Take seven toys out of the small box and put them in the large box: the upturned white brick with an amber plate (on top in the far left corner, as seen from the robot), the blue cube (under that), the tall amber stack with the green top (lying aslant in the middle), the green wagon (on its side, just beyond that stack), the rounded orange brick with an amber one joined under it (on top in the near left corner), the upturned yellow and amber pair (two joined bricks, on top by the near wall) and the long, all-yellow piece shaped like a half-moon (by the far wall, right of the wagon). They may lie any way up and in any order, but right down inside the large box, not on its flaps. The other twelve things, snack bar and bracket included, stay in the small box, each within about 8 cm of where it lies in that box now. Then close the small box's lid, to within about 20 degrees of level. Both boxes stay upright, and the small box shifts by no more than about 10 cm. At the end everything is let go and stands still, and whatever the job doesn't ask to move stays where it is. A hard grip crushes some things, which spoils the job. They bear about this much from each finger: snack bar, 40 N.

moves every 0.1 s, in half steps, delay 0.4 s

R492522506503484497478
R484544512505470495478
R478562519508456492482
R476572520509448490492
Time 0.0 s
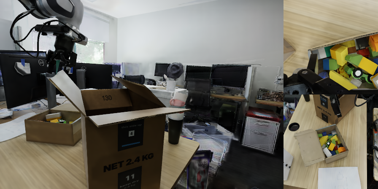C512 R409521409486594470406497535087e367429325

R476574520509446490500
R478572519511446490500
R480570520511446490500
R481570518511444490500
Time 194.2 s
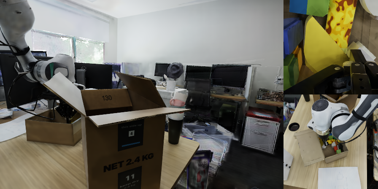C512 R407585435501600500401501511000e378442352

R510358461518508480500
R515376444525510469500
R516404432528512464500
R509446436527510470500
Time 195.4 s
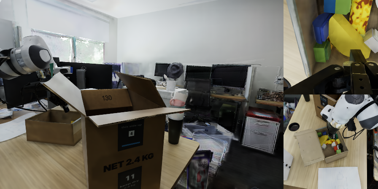C512 R410565427527594521405523521000e369431330

R510486494
R510488494
R510490494
R505492495
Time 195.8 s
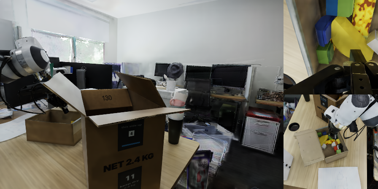C512 R411566425530592524406525523000e370431330

R501496496
hold
hold
hold
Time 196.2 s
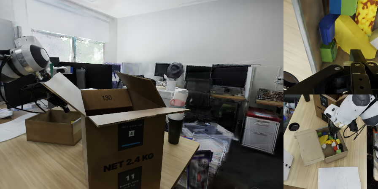C512 R412565425531592524406525524000e369430329

hold
hold
hold
hold
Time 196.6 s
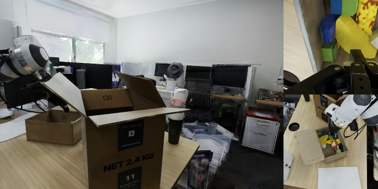C512 R412564425531592524406526524000e369430328

hold
R508498510492498508500
R507496514489496511500
R511492530480492522500
R507492529483492518500
R506492539480490522500
R505498543479490523500
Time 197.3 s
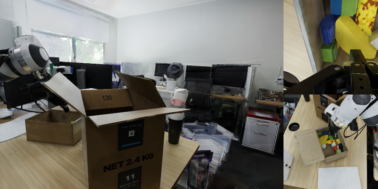C512 R412564425530593523406524524000e369430328

R507500545477490525500
R506504541482492520500
R504508538485492517500
R503510536487494517500
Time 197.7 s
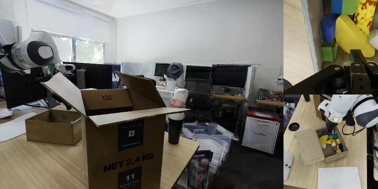C512 R414561426521597516403517520000e369430329

R503508534487494517500
R507504535487494519500
R509502536487494519500
R510504534487496517500
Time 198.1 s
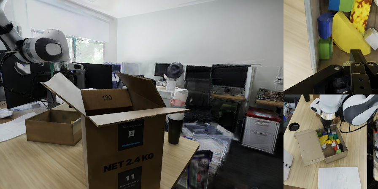C512 R415560430512599508402510515000e370432333

R507506529491496512500
R504510524495498509500
R499510518498498508500
R498510514498500506500
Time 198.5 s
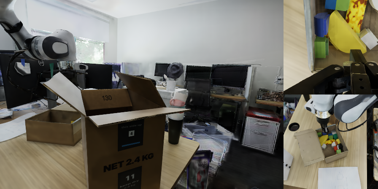C512 R415559432505600502401504512000e372433336

R498508514
R501506513
R501506511
R501504504
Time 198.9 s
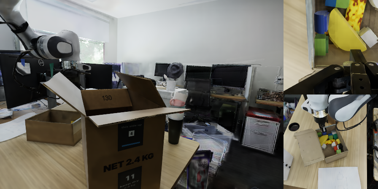C512 R416560434502600500401502511000e374434339

hold
hold
hold
R501496498
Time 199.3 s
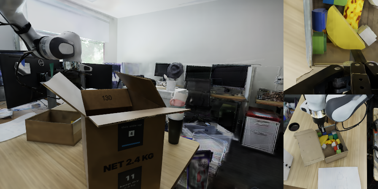C512 R416560435500600500401500511000e375435341

R501496498
R501496498
R499498498
R499498496
R499498496
R499498496
R501528498
R502558501
R501558502
R505576505
R506580510
R506570510
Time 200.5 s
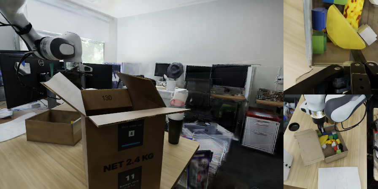C512 R416561435500600499401500511000e375436342

R506566510
R508558510505498497500
R508552508505498495500
R508542508505498495500
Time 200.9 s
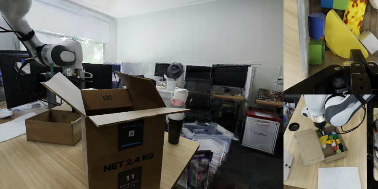C512 R415570435499600498401499511000e377438345

R506538508503498495500
R507534506503498495500
R507528506503498495500
R508528508503498495500
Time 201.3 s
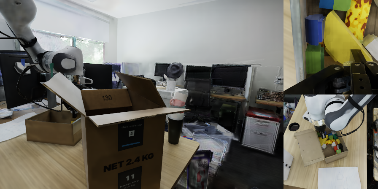C512 R415577435498600498401498511000e379440349

R508530508503498495500
R508530508505498495500
R509532506505498495500
R507528506503498495500
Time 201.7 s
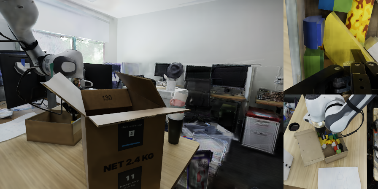C512 R415580435498600498401498511000e380442351

R507522504503498495500
R507518506503498495500
R509514506503498495500
R509512506503498495500
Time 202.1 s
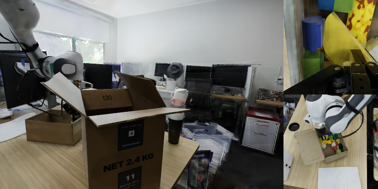C512 R415582435498600498401498511000e381442352

R509512506503498495500
R507512506503498495500
R504510501
R502506501
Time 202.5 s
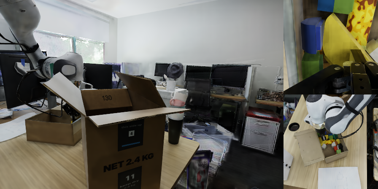C512 R415583435498600498401498511000e381443352

hold
hold
R498496499
R498496499
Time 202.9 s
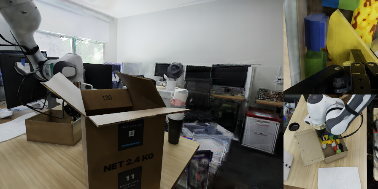C512 R416584436500600499400500510000e381443353

hold
hold
hold
hold
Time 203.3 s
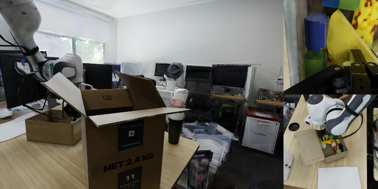C512 R416585436500600499400500510000e381444353

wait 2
R499506498
R497516495
R497516495
R499514498
R496512499
R492510498
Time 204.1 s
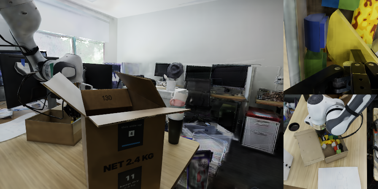C512 R416585436500600499401500510000e381444353

R486510498
R480510497
R475510493
R471510492
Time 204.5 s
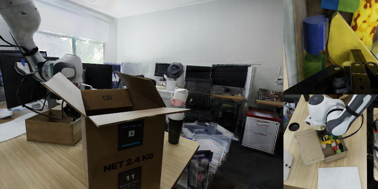C512 R416585435500600499401501510000e381444353

R470510490
R470510490
R470510490
R470510490
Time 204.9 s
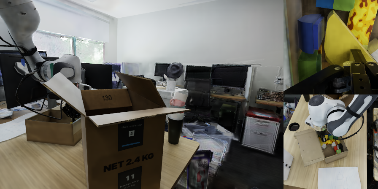C512 R414585436501600500401501510000e380443353

R470512490
R470510490
R468510489
R468510489
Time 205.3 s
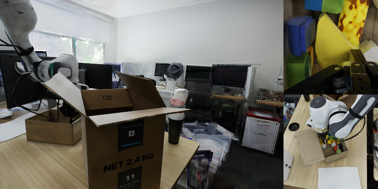C512 R411585435501600500401501510000e379443353

R474510489
R480510490
R486502492
R489492493
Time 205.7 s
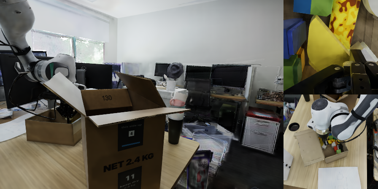C512 R408585435501600500401501510000e378442353

R495458495
R499422496
R507390481505504491500
R513368466510506480500
